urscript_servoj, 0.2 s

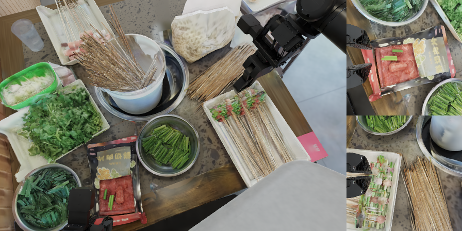R joints -77 -43 71 -62 -113 86 -22, 476 -251 156, -3 26 -97, 25 -93 -26, 3. L joints 39 58 20 -147 107 68 60, 213 268 119, 31 -6 -95, -34 -94 -5, 26. Camera 162 66 875, 37 -11 -92, -28 -96 0
servoj([-1.3513, -0.7472, 1.2390, -1.0810, -1.9751, 1.4963, -0.3785]) # right
rq_move(247) # right
servoj([0.6854, 1.0069, 0.3441, -2.5672, 1.8689, 1.1794, 1.0432]) # left
rq_move(182) # left

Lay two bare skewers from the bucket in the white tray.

servoj([-1.3606, -0.6915, 1.2808, -1.0075, -1.8729, 1.4997, -0.2734]) # right
rq_move(255) # right
